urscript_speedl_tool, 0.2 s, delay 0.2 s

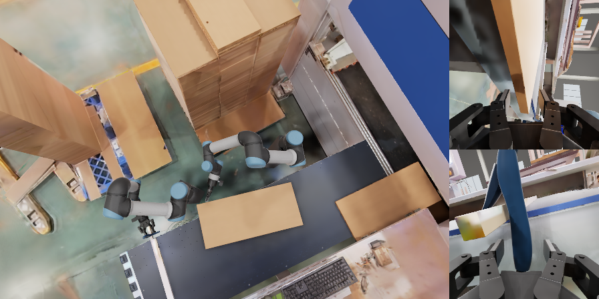R -568 1982 -241, 48 0 -88, -85 24 -46, 53. L -130 1917 19, -29 23 -93, -7 -97 -22, 40. Camera 1941, 0 98 20, 100 0 0

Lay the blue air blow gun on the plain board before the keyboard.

speedl(in_tool([-0.001, 0.002, 0.000, 0.00, -0.01, -0.02]), a=5) # right
rq_move(255) # right
speedl(in_tool([-0.002, 0.000, 0.000, 0.00, 0.02, 0.02]), a=5) # left
rq_move(255) # left
